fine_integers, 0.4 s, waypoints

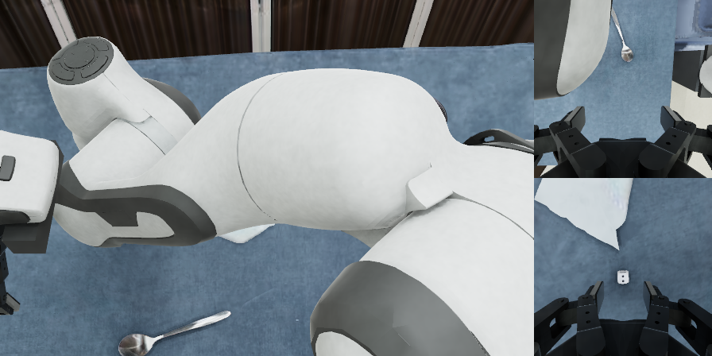R 508 191 69, 0 -1 -100, -98 18 0, 45. L 328 257 301, -3 1 -100, -100 0 3, 85. Camera 119 5 868, 47 0 -88, -1 -100 0
50825,19056,6944,20056,-24114,38,4486,32800,25716,30139,22188,-22114,-421,8491

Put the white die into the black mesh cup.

50918,19082,3047,20546,-23706,74,4505,32800,25716,30139,22188,-22114,-421,8490
